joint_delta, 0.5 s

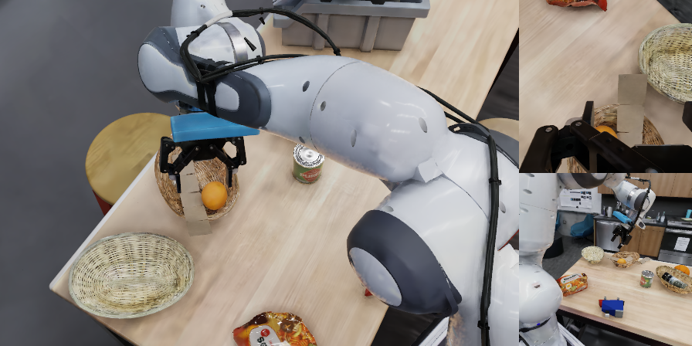R joints -9 17 3 -97 20 91 19, 540 29 167, -36 38 -85, 53 84 15, 88. Camera 148 269 997, 36 -35 -87, -70 -72 0

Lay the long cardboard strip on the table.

R494549500561517478532500
